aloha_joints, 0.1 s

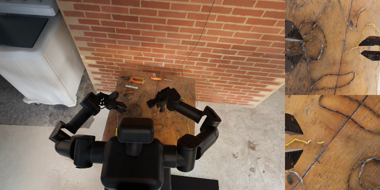R joints -54 -46 70 -107 24 28 88, 435 -158 62, -1 0 -100, 85 52 -1, 32. L joints -23 49 -32 -112 8 39 -65, 409 113 87, 7 -64 -77, -99 -11 1, 25. Camera -161 -43 1319, 49 2 -87, 4 -100 0
[-0.399, 0.852, -0.551, -1.957, 0.132, 0.678, -1.134, 0.23, -0.934, -0.800, 1.229, -1.862, 0.426, 0.484, 1.543, 0.29]

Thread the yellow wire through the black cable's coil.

[-0.401, 0.850, -0.553, -1.957, 0.131, 0.678, -1.136, 0.22, -0.927, -0.797, 1.238, -1.853, 0.432, 0.482, 1.526, 0.28]
